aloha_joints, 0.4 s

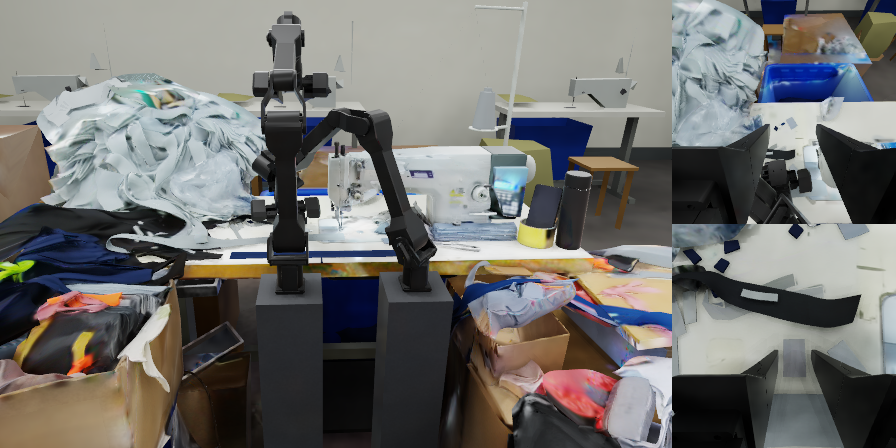R joints 50 115 74 -26 19 39, 325 167 19, 49 8 -87, 14 -99 -1, 34. L joints 0 78 101 -63 0 0, 352 139 362, 77 0 -64, -1 -100 0, 48. Camera -944 91 525, 93 -5 -37, -5 -100 1
[-0.009, 1.357, 1.761, -1.091, -0.003, 0.006, 0.55, 0.879, 2.004, 1.287, -0.457, 0.336, 0.674, 0.39]

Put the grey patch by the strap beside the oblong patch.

[-0.009, 1.357, 1.761, -1.091, -0.003, 0.006, 0.55, 0.879, 1.974, 1.319, -0.518, 0.336, 0.674, 0.39]
